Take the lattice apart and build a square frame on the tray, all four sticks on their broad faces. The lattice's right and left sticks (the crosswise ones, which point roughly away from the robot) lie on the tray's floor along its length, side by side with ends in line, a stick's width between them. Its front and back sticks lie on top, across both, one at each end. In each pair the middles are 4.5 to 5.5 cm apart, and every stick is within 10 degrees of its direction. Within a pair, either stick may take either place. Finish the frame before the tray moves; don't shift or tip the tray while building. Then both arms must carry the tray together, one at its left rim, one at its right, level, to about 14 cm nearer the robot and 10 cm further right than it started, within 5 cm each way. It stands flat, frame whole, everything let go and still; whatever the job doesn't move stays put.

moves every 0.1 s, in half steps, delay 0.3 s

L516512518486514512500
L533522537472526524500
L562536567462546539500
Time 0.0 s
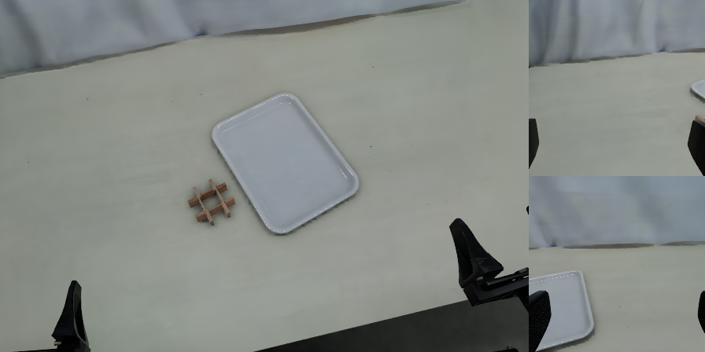C565 R571606289476518595597505524099 L431614268492525597600504507100

L581538590459560547500
L595542604469568538500
L570526576483552520500
L578532577483556506500
L589548587475564491500
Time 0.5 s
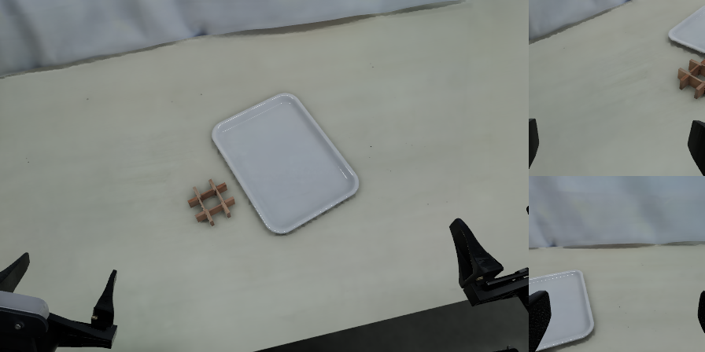C565 R571606289476518595597505524099 L440623278506550586595524479100

L605562601470578480500
L604564593472580470500
L596564582474576466500
L571554554479558473500
L552548535485542480500
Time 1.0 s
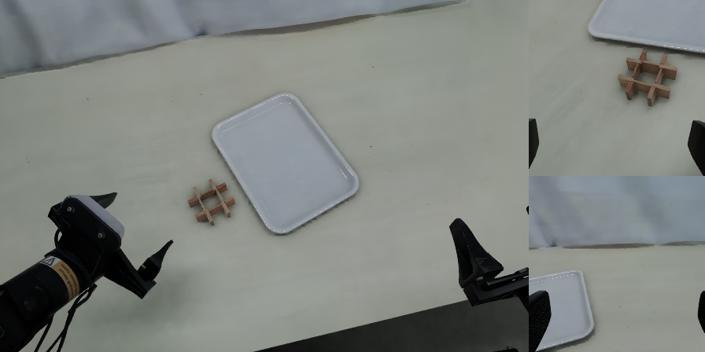C565 R571606289476518595597505524099 L457634297541564565574519435100

L528528514489522488500
L515512506495510493500
L508502501497504495500
L504500501
hold
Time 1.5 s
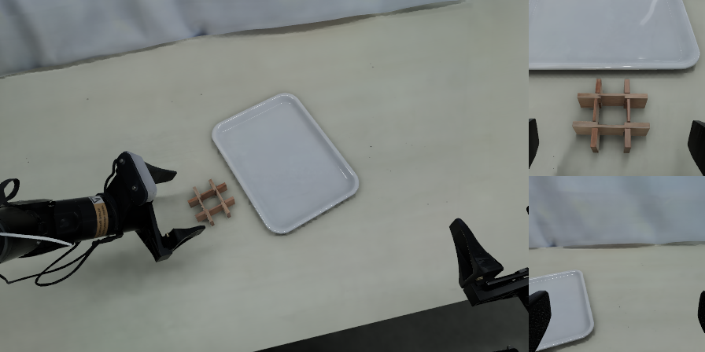C565 R571606289476518595597505524099 L468644307568562539549501413100

hold
hold
hold
hold
hold
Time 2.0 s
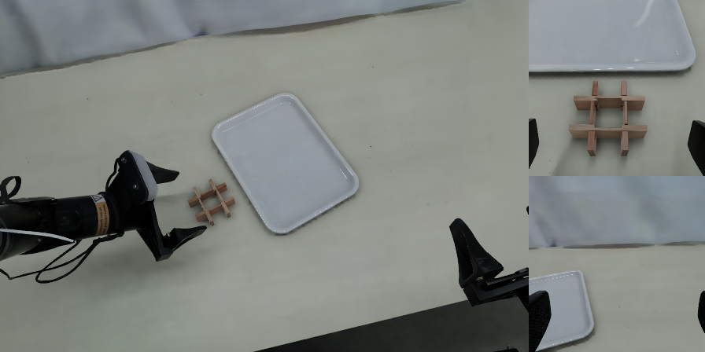C565 R571606289476518595597505524099 L469644307569562537548499412100

hold
L509518511
L517534523
L519550523
L517556521
L510560515
L505558511
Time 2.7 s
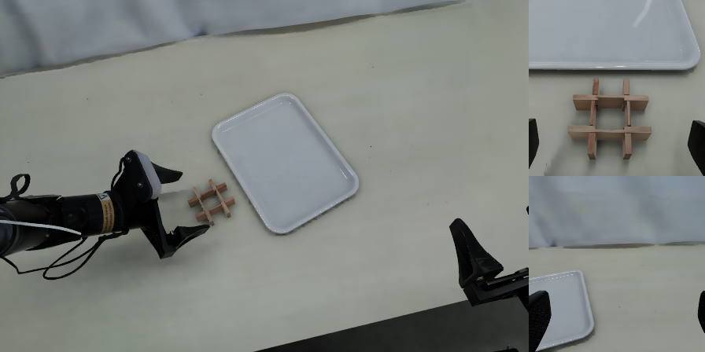C565 R571606289476518595597505524099 L470647309570562536548497412100

L503536508
L503514505
L503500505
L504498503
L504498503
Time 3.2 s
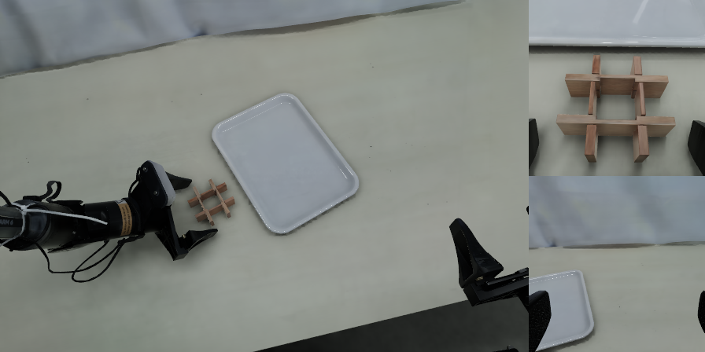C565 R571606289476518595597505524099 L471658310570562536548497412100

L504498503
L504500503
hold
hold
hold
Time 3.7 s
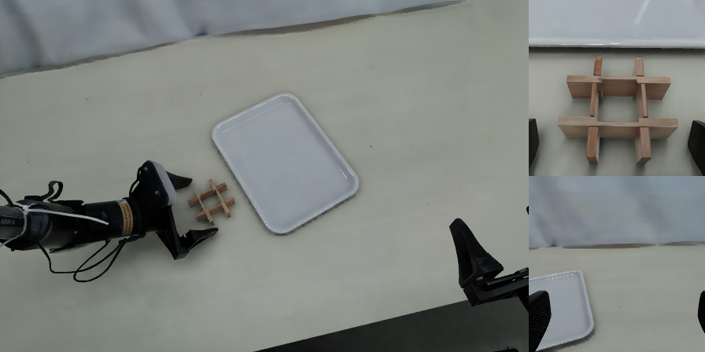C565 R571606289476518595597505524099 L471658311569562537548498412100

hold
L500500500500500500464
L500500498500500500464
L500500500500500500479
L500500500500500500491
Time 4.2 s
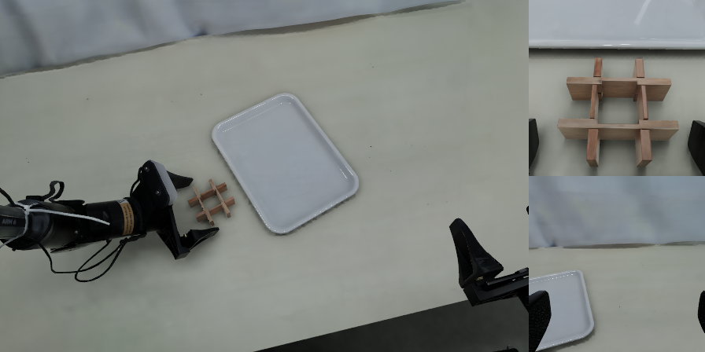C565 R571606289476518595597505524099 L472659311569562537548498412093

L500500498500500500491
L500500498500500500491
L500488498
L500474498
L500452500
L500436498502500500490
L507426505495470495490
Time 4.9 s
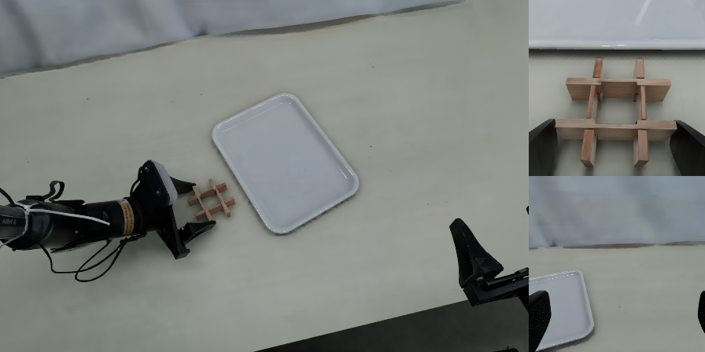C565 R571606289476518595597505524099 L472658311569562537548498412074

L512424514485440492490
L520438519470416482490
L519454525459402472490
L519470525453398463490
L517478525449398457490
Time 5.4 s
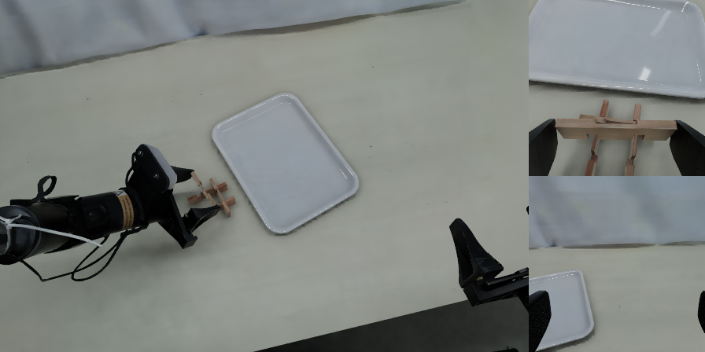C565 R571606289476518595597505524099 L475644313564560547563494422074

L515484522448400451490
L519482527451404447490
L521484527449406445490
L521488523447410442490
L524498519444414440490
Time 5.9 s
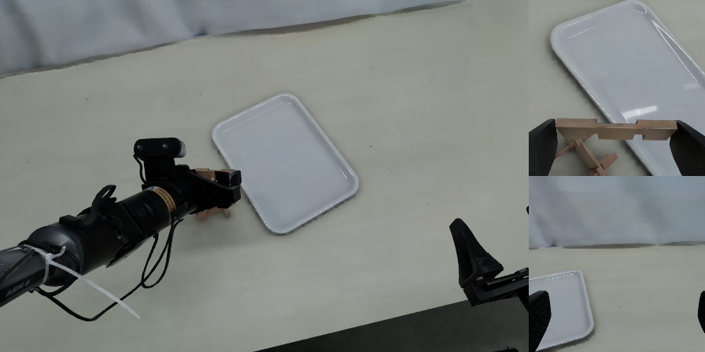C565 R571606289476518595597505524099 L481640318541566563589457487074

L524508515442416438490
L526512516440420435490
L526514514438422435490
L530518514438426435490
L532520515437426433490
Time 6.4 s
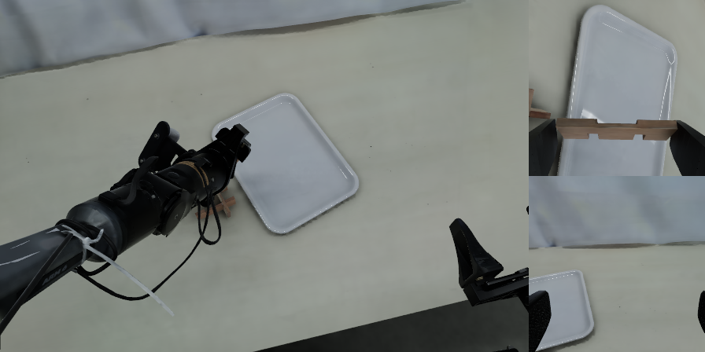C565 R571606289476518595597505524099 L487637325530574560551434555074

L532526518435428433490
L534530519431430432490
L540542520432438436490
L544550520435446443490
L537550513453466461490
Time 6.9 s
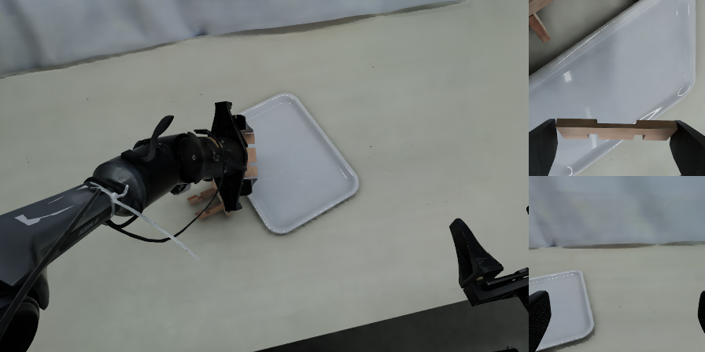C565 R571606289476518595597505524099 L494642329538581545483458589074

L529544508469480476490
L516524502484492488490
L506506501493498495490
L502496498
L500494498
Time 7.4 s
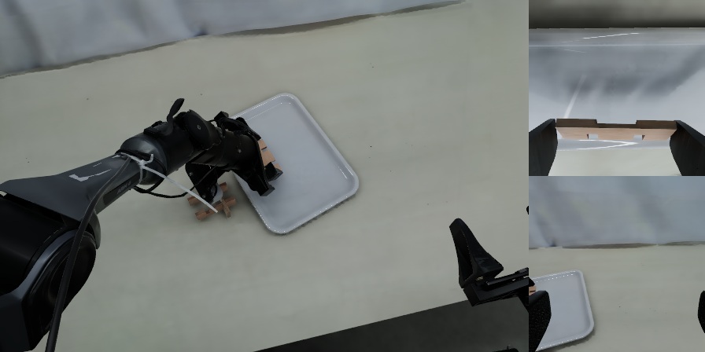C565 R571607289476518595597505524099 L501652334550580532449498586074

L501496496
L499498496
L498498498
hold
hold
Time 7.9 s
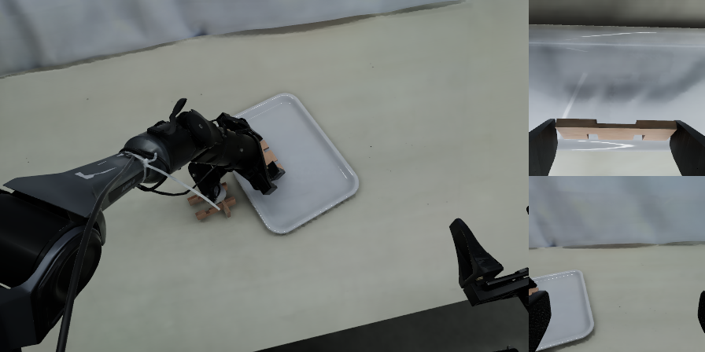C565 R571607289476518595597505524099 L502653334551580531448500586074

hold
hold
hold
L504504501
L506508503
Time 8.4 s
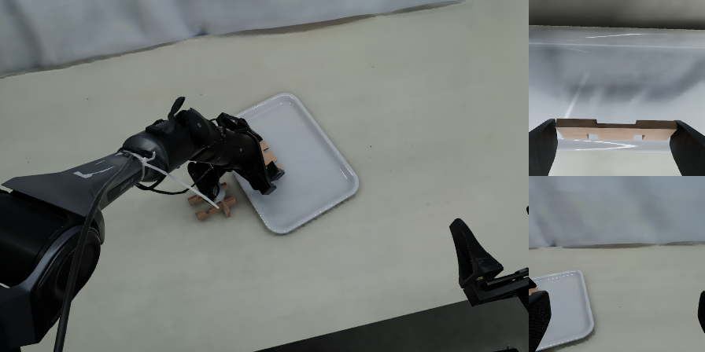C565 R571607289476518595597505524099 L501653334551580530449501586074

L507512505500498498490
L507516505
L509516507
L509512507
L507512505
L508512503
L506512503
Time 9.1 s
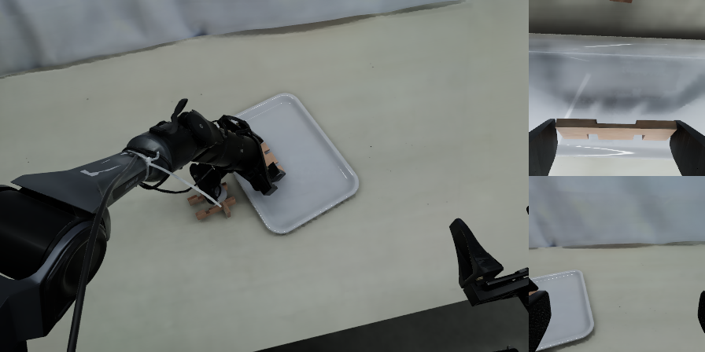C565 R571607289476518595597505524099 L502655334552580529448502586074

L506514503
L506514503
L506514501
L506514501
L506514501
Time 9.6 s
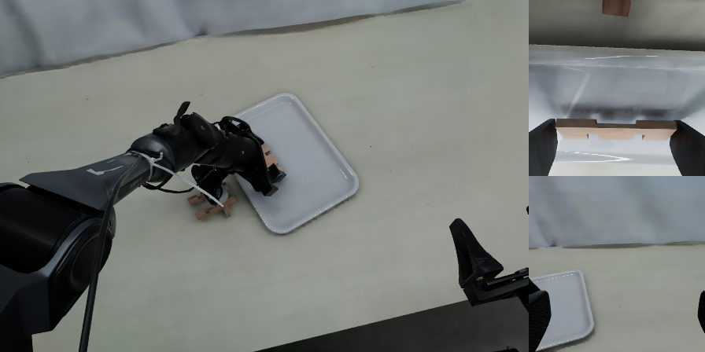C565 R571607289476518595597505524099 L502657335552580529448502586074

L504518499
L504522499
L503520496
L503520494
L500500500500500500490
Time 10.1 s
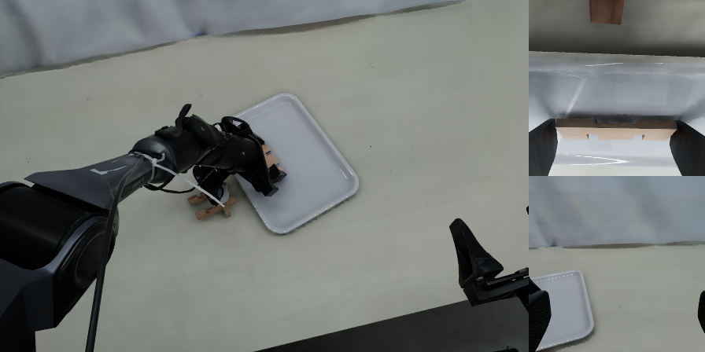C565 R571607289476518595597505524099 L503658335553579530448501586074

hold
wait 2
L502502500500500500514
L500502500500500500513
L500502500500500500508
hold
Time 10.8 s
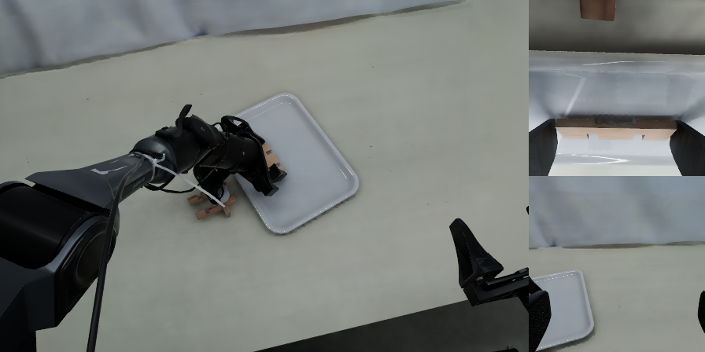C565 R571607289476518595597505524099 L503658336553579531449501586076

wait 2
L491474495
L484446488504500501500
L446428454502502502507
L409422427501504506507
L384440405499504508511
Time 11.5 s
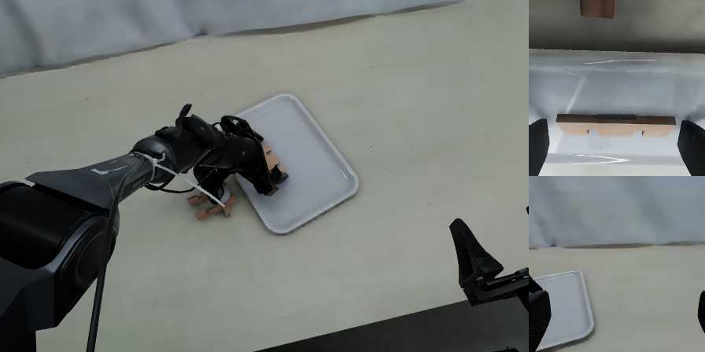C565 R571607289476518595597505524099 L502657336553579531449501586085

L375458398497504510508
L402490416495504507500
L434512436491504505500
L467512463494504503500
L489502478
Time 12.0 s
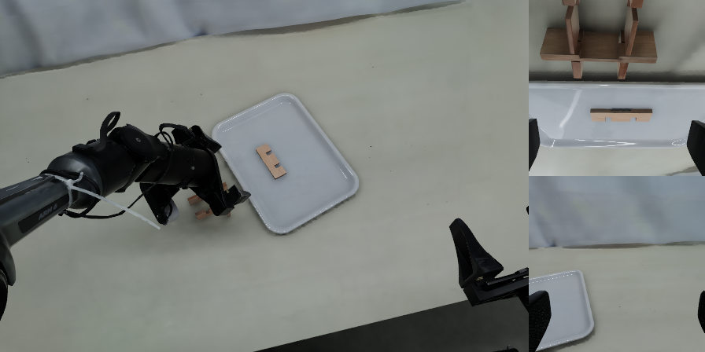C565 R571607289476518595597505524099 L483645321549582531448499586098

L500494488
L501494490
L501494490
L501494490
L501496492
L501498494
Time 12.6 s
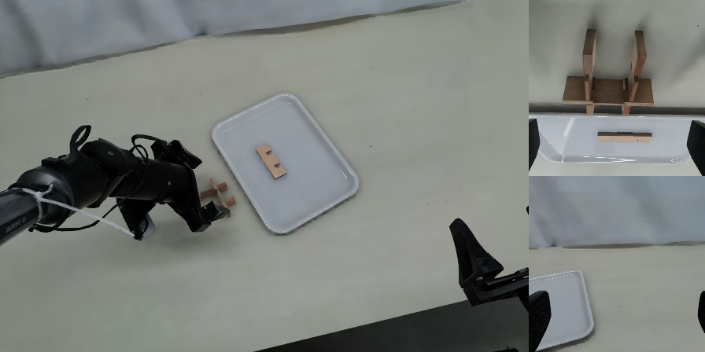C565 R571607289476518595597505524099 L476647316547584528449500586098

hold
hold
hold
hold
L508514503502504500500
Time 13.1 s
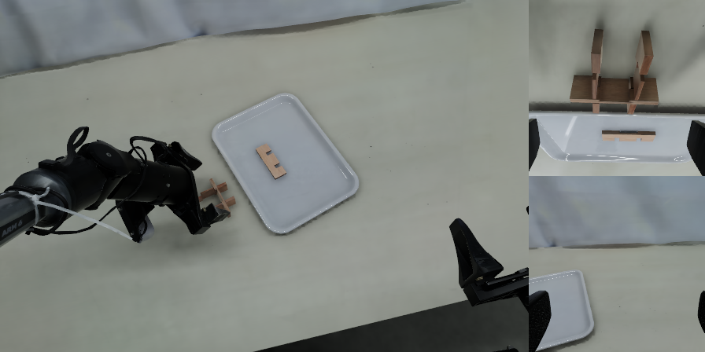C565 R571607289476518595597505524099 L476647315548583527450501586098

L517528508502506500500
L519542511
L519554511
L512552514
L508552513
L505536511
L501524506
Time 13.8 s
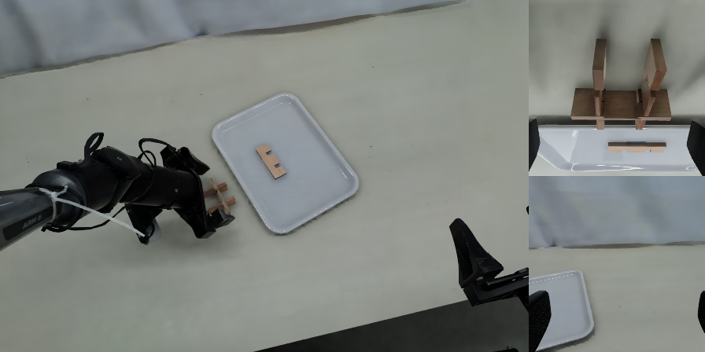C565 R571607289476518595597505524099 L479652315549583525453501588098

L499514504
L500512502
L500512502
L500512502
L500510502
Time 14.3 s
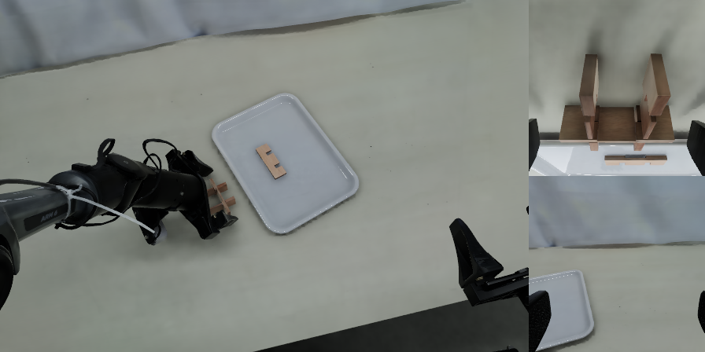C565 R571607289476518595597505524099 L480656316549583526453500588098

L500506502
hold
hold
hold
hold
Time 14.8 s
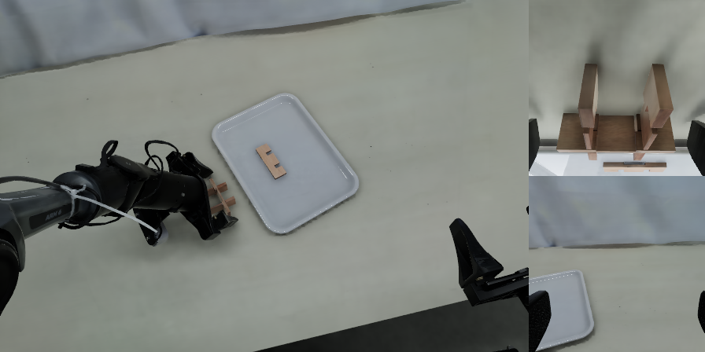C565 R571607289476518595597505524099 L479658316549583526452500588098

L502498500500502500465
L502498500500502500465
L502498500500500500479
L500498502500502500491
L500500502500502500491
L500500500500502500491
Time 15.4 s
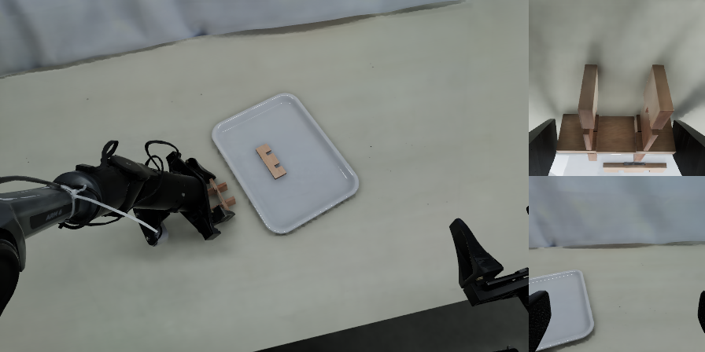C565 R571607289476518595597505524099 L479658316548583526452500588074

L500488500
L500474498
L500452500
L502432500504500499490
L505418507525518511490
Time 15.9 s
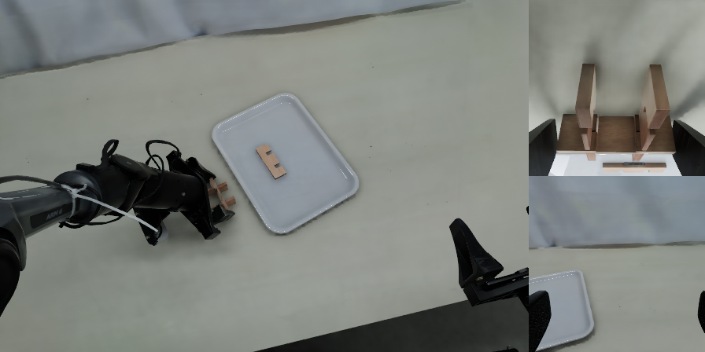C565 R571607289476518595597505524099 L479658316548584526452500588074

L507414509543536526490
L510428514557556542490
L507442519565564553490
L507458525567570560490
L508464527568574562490
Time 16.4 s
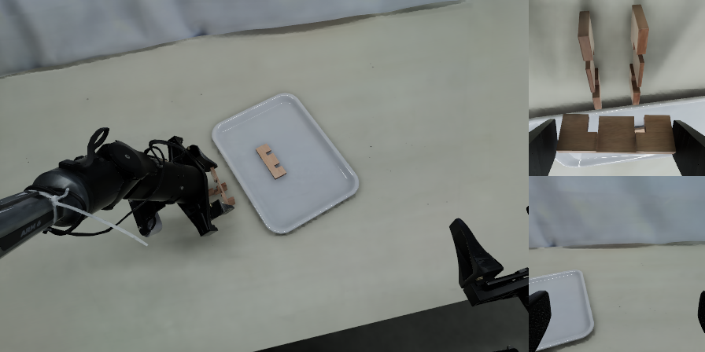C565 R571607289476518595597505524099 L481646316545584530464486592074

L511472526566576562490
L513474526566578562490
L513482524565578559490
L515486522563580559490
L521490525561584557490
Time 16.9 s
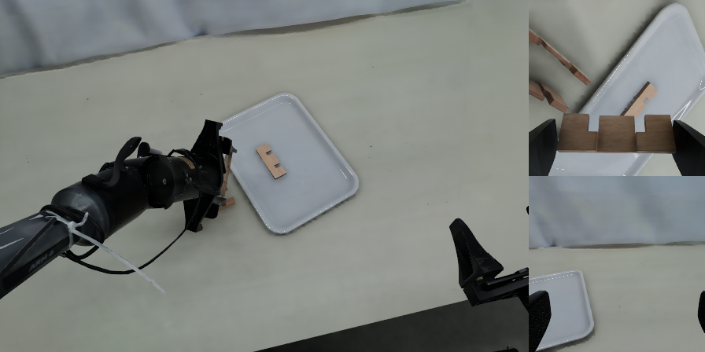C565 R571607289476518595597505524099 L484640320531583547526445579074

L525498526559586555490
L529506524557590552490
L533512523554592548490
L537518523553596542490
L539522527551596537490
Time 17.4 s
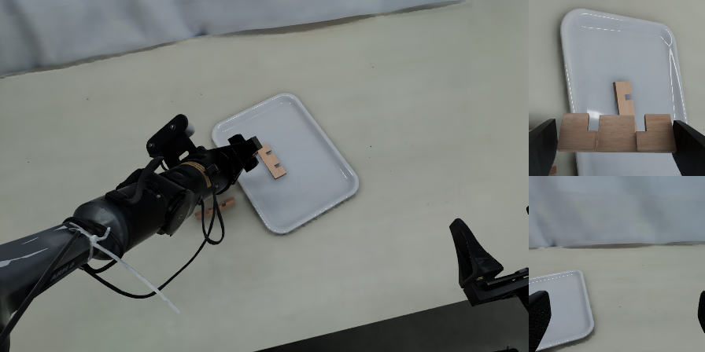C565 R571607289476518595597505524099 L488639325532572562581445521074

L550524533552600533490
L558526536553602529490
L566534537547592523490
L568542537542582518490
L557538528527556512490
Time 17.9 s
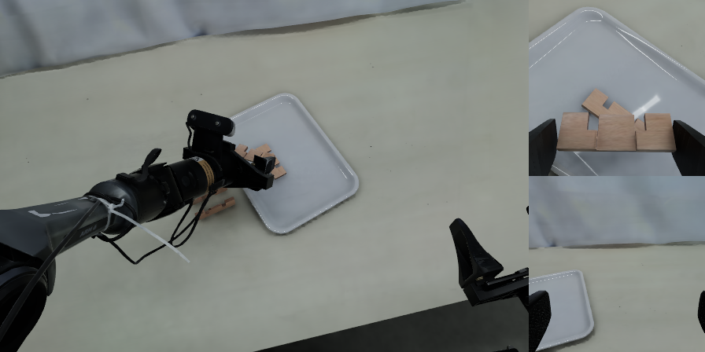C565 R571607289476518595597505524099 L496645330555563555581476447074

L544528520516534504490
L523512511508516501490
L511500506504508499490
L508492501
L506490499
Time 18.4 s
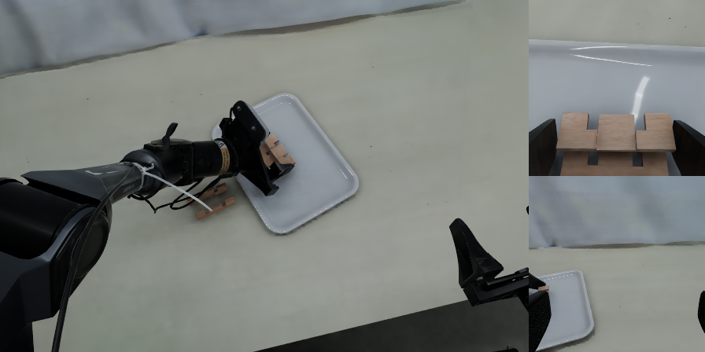C565 R571607289476518595597505524099 L507655337570559540551498414074

L506490499
L504492499
L504492501
L502494500
L502496500
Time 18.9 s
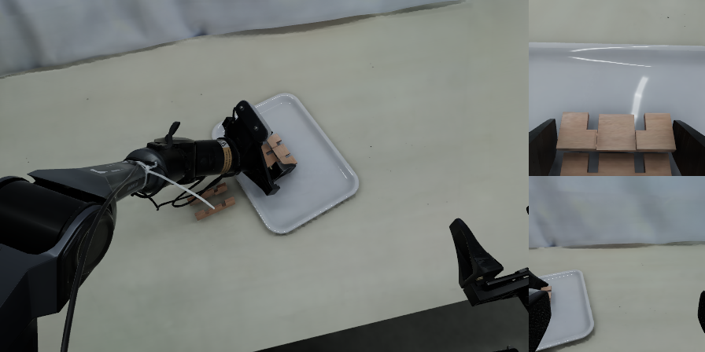C565 R571607289476518595597505524099 L508655337570559539550498413074

hold
hold
L515502510500498500490
L528508518502496502490
L532524520
L526542518
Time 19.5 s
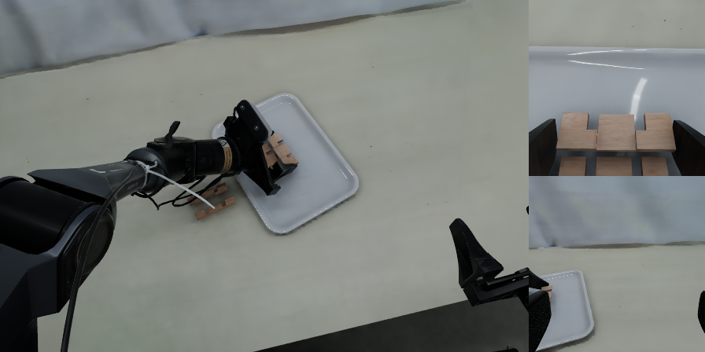C565 R571607289476518595597505524099 L508655338571558539549499413074

L510536514496494501490
L501522510498494502490
L495510507498494502490
L495506507
L495506505
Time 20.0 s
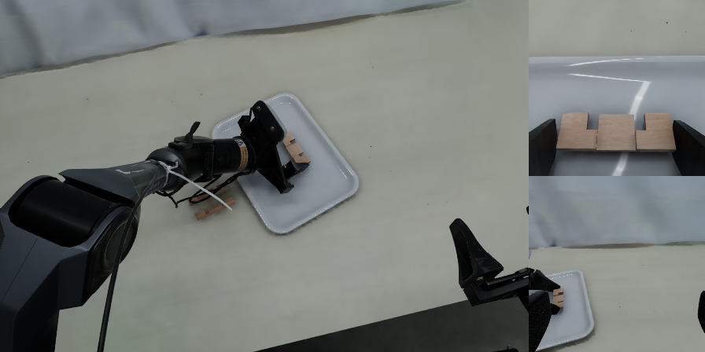C565 R571607289476518595597505524099 L514658340571558539548500412074

L495506505
L497506504
L498504502
hold
hold
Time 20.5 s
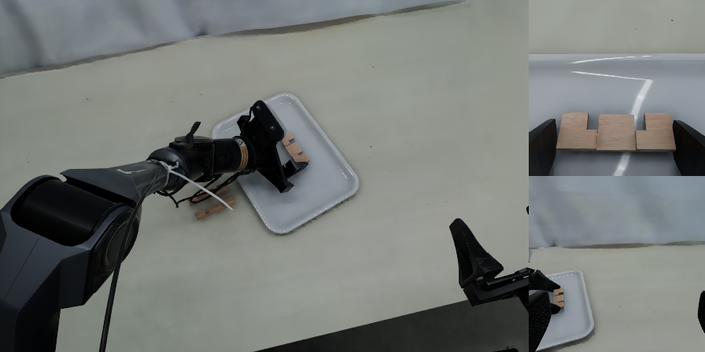C565 R571607289476518595597505524099 L514659341570559540549501413074

hold
R477508505489484478500 L500500500500500500514
R455516508478468455500 L500500500500500500513
R430520513473448430500 L492474501500492500508
R419520515477436414500 L483446504500484502500
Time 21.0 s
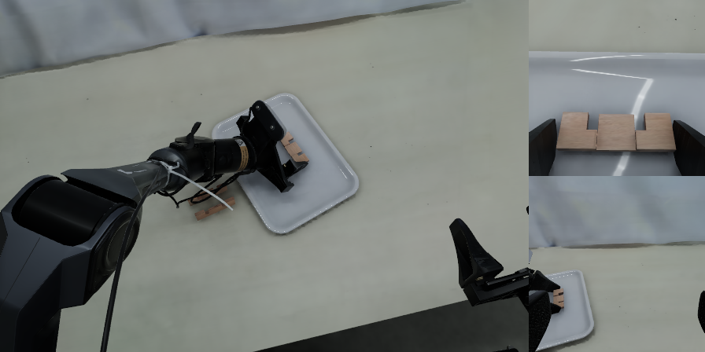C565 R570607289475519595597504525099 L514659341570559541550500414075

R411524516484428407500 L444432509495452507500
R411526518491424406500 L409426514490422513500
R409528518498420409500 L380440518480400513500
R406530520506418412500 L364452518472390512500
R403532519512414415500 L361464515461388505500
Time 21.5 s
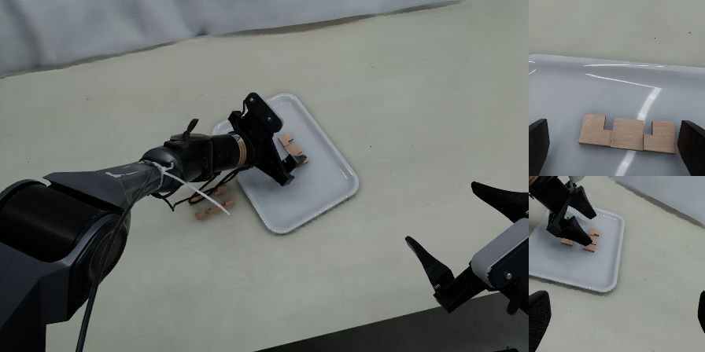C565 R555612291459552575572468562099 L509652342561561550564500423085

R400532521517414418500 L359470509454388496500
R398532522523412420493 L370470506446396483500
R398534524527410423493 L374466507445400472500
R396536526532408426495 L376468509441408460500
R394538526534406426500 L382480504438416451500
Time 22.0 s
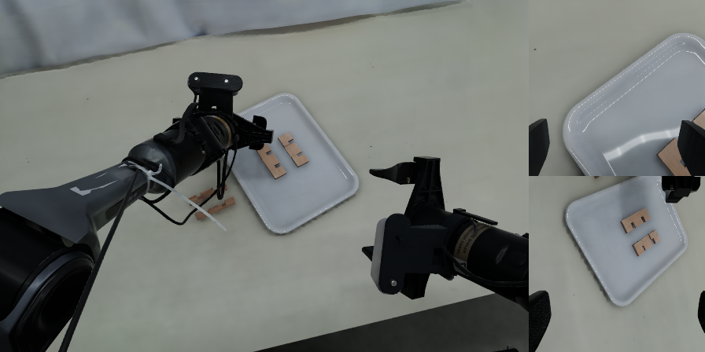C565 R534618295460575553497442581098 L483644347510578561599494491085

R389538527538406430500 L403492499444436452500
R387540529540406431500 L424496496454454455500
R385544531543406433500 L456500496474476472500
R383546532545406434500 L482502496487492488500
R385548533547410436500 L496502497
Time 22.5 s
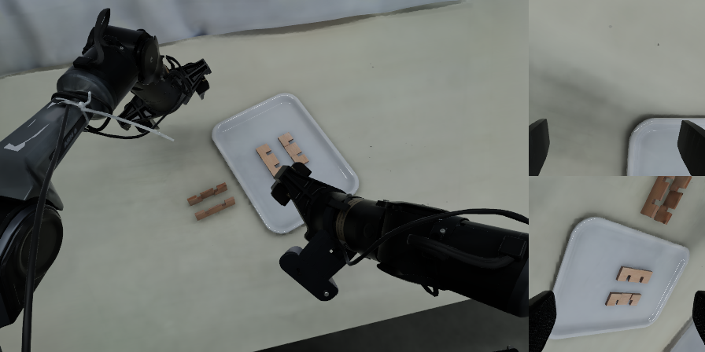C565 R510627300469583546424450540092 L460638350506595530579477557085

R388550533547414438500
R413548529537434451500
R436542526527452461500
R469526518515476478500
R488510511510488487500
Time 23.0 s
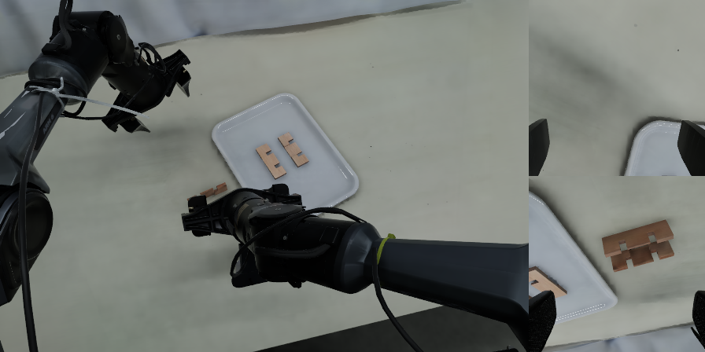C565 R485638305473581551405486471092 L456638350513597523571475566085

R499502506505496493500
R499498506505498497500
R499500504
R501500504
hold
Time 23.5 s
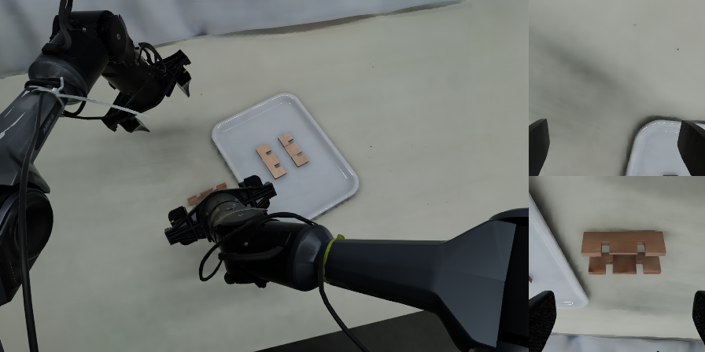C565 R479642307474580554410500456092 L456637350513597522572476565085

hold
hold
hold
hold
R493516509500502500500
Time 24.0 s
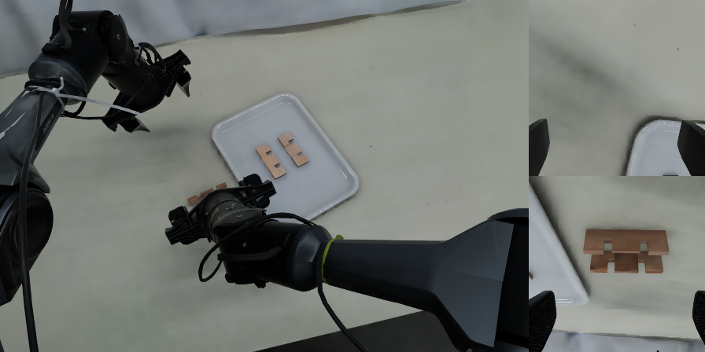C565 R480642308474580555410502456092 L456638350513597522572476565085

R485534518500504498500
R485550520
R489556519
R494554513
R497552510
R497532508
